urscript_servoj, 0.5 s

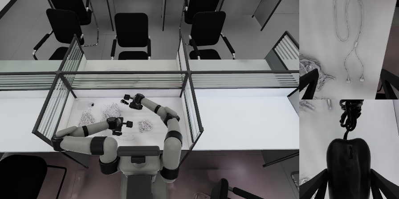R joints -53 4 -57 -73 7 60 -42, 533 64 115, 17 26 -95, 95 -29 9, 57. L joints -55 74 -75 -142 -6 57 -57, 299 174 146, -1 -1 -100, -100 2 1, 89. Camera -199 -37 1302, 55 -2 -83, -2 -100 1
servoj([-0.9216, 0.0733, -1.0030, -1.2707, 0.1238, 1.0418, -0.7296]) # right
rq_move(94) # right
servoj([-0.9520, 1.2844, -1.3117, -2.4821, -0.0990, 1.0004, -0.9950]) # left
rq_move(3) # left

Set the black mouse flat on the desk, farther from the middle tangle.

servoj([-1.0727, 0.2422, -1.2335, -1.3963, 0.5223, 0.8854, -0.5111]) # right
rq_move(113) # right
